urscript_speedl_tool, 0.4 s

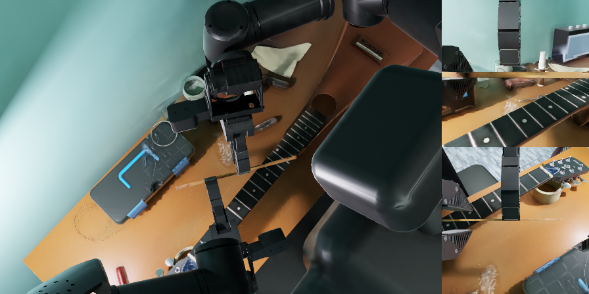R 43 953 187, 11 89 -45, -22 46 86, 28. L -20 970 146, -22 47 86, 12 88 -46, 8. Camera 1117, 0 97 23, 100 0 0

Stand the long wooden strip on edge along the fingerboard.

speedl(in_tool([-0.001, 0.006, 0.028, 0.00, -0.01, 0.00]), a=5) # right
rq_move(255) # right
speedl(in_tool([0.001, 0.001, -0.001, 0.00, 0.00, 0.00]), a=5) # left
rq_move(255) # left
